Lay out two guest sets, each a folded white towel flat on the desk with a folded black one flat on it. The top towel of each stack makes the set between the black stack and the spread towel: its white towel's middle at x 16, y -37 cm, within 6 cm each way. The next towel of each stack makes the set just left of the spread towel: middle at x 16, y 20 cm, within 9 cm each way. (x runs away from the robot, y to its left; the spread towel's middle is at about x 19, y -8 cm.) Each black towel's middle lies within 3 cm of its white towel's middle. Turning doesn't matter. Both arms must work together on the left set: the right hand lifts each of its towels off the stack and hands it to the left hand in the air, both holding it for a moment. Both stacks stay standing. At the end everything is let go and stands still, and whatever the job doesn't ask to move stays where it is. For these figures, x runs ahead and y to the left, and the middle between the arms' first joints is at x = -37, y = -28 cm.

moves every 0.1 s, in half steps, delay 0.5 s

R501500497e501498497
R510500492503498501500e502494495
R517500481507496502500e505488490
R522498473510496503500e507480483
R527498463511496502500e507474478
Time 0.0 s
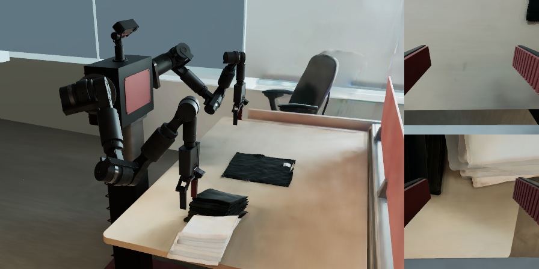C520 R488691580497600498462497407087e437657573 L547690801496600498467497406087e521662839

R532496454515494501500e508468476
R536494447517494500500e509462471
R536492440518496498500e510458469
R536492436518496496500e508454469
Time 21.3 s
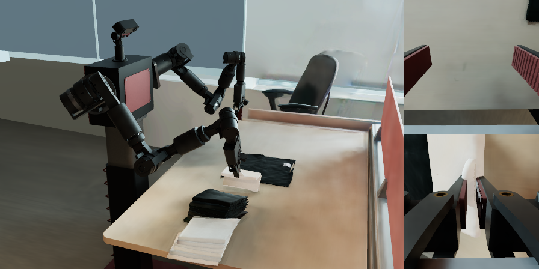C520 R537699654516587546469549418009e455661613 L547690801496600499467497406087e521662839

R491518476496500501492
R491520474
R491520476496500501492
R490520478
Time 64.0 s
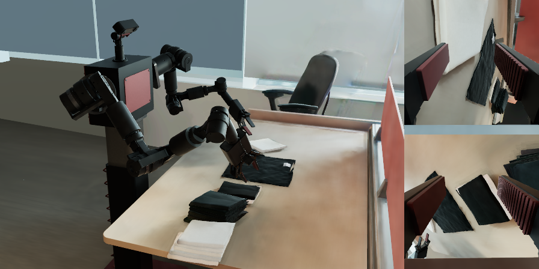C520 R537678601535582546436557448059e454654591 L570703812543541420519409464053e453673864

R445504458486484497500e464502466
R468502475491490499500e478502480
R486502490e491500493
R497500497
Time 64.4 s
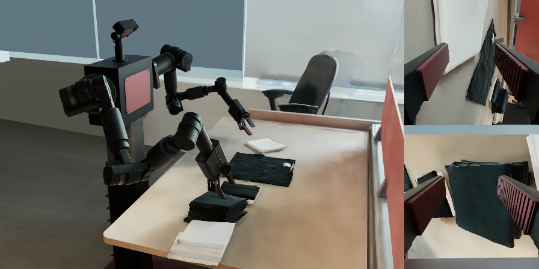C520 R519681585532586540452551428059e442658579 L570703812543541420519409464053e453673864

hold
hold
hold
R497506510504500499485
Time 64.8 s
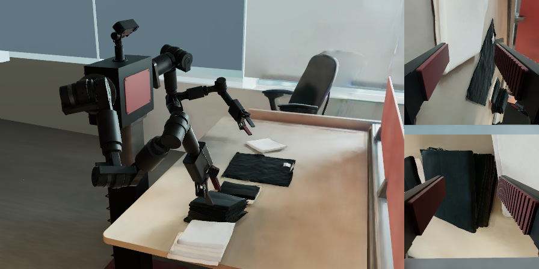C520 R511682579530589536459546421059e436658573 L570703812543541420519409464053e453673864

R494514519506500498485
R494520524506500498489
R494520524505500496500
R494520524505498496500e475520507
R493520522506498498500e474518503
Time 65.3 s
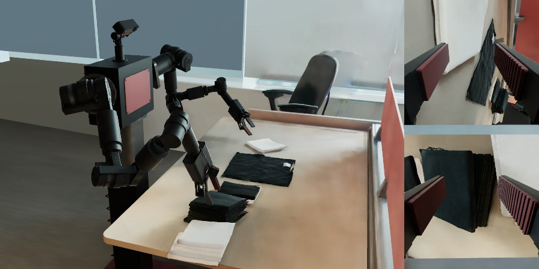C520 R511682579530588536459546421056e436659574 L570703812543541420519409464053e453673864

R492516518
R493516517504500499491
R495518521505500496491
R493522522505498496493
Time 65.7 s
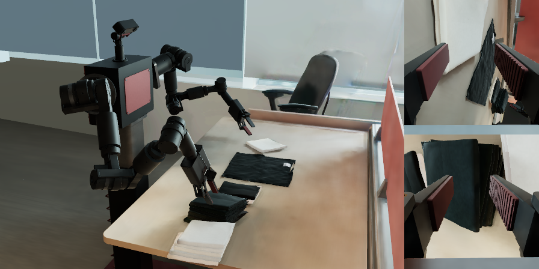C520 R510685584532586540461550423042e433663576 L570703812543541420519409464053e453673864

R493522522506498498500
R494518519506500498500
R498516511e477510500
R498518507e476506494
